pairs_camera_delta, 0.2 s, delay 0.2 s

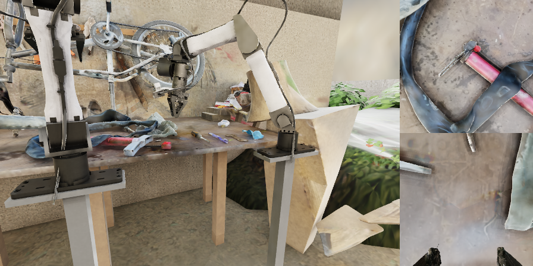R -100 -77 789, -16 98 15, -36 -20 91, 35. L -424 -233 600, -18 76 63, 92 -10 38, 94. Camera 207, 0 -98 -22

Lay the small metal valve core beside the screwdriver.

R: position x=-45 y=+7 z=-11 rotation rx=+1.0 ry=-13.9 rz=-5.8 grip=-1 | L: position x=+0 y=+0 z=+0
